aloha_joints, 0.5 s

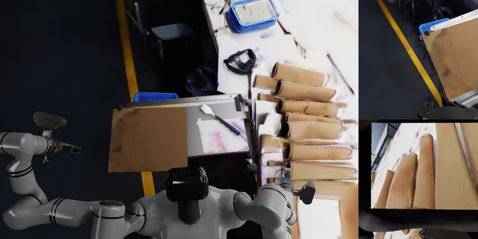R joints -52 111 -94 -96 -130 -4 234, 176 -513 -45, 67 -45 -59, -63 7 -77, 30. L joints -16 -55 59 90 96 120 -169, 278 429 211, 19 -8 -98, -40 -92 0, 20. Camera -5 19 1139, 37 -2 -93, -9 -100 -2
[-0.282, -0.952, 1.024, 1.568, 1.676, 2.091, -2.956, 0.30, -0.914, 1.943, -1.642, -1.674, -2.263, -0.072, 4.078, 0.45]

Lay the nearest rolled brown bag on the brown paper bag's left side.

[-0.282, -0.952, 1.024, 1.568, 1.676, 2.091, -2.956, 0.30, -0.910, 1.932, -1.638, -1.673, -2.259, -0.073, 4.080, 0.00]
